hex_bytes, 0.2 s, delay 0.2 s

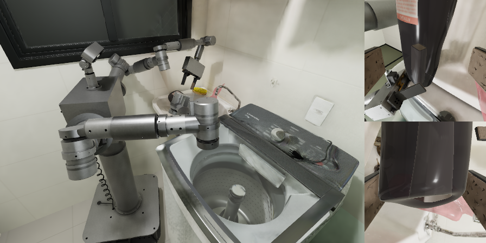R 49 537 945, 29 40 87, 27 -91 33, 68. L 36 458 1088, -33 80 -50, 70 56 44, 78. Camera 645, 0 56 83, 100 0 0

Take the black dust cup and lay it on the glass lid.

7378026278997C88C5A61800800800800800800000
